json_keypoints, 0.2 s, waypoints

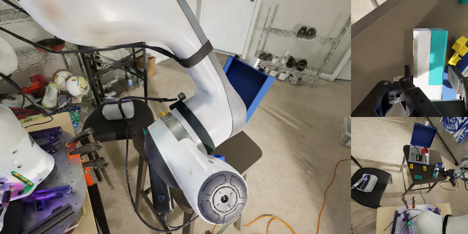R 439 -228 -23, 31 62 -72, 26 68 69, 54. Camera 223 -494 441, 41 65 -64, 86 -52 3
{"arm": {"points": [401.7, -302.0, 63.9, 429.0, -253.1, -48.6, 448.2, -202.8, 2.5]}}

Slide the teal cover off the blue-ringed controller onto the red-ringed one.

{"arm": {"points": [397.9, -309.7, 105.0, 418.9, -273.0, -13.3, 440.9, -217.9, 30.9]}}
